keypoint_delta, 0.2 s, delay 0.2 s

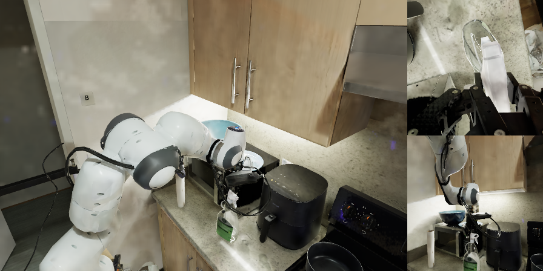R 115 720 896, -3 100 5, -95 -1 -30, 32. Camera 986, 0 42 91, 100 0 0

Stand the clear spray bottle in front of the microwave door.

R439498552475499482535500510
